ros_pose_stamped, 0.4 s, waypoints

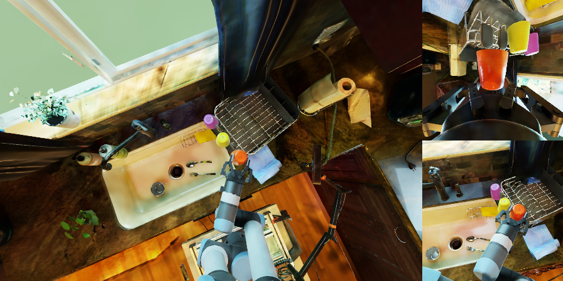R 439 -169 235, 76 -63 -17, 64 77 1, 58. Camera 462 -41 1032, 13 -5 -99, -40 -92 0
pose: {position: {x: 0.4388, y: -0.1694, z: 0.2354}, orientation: {x: 0.263, y: 0.719, z: -0.217, w: 0.606}}
gripper: {position: 0.0575}

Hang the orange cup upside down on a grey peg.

pose: {position: {x: 0.4415, y: -0.1773, z: 0.1805}, orientation: {x: 0.261, y: 0.717, z: -0.220, w: 0.608}}
gripper: {position: 0.0177}
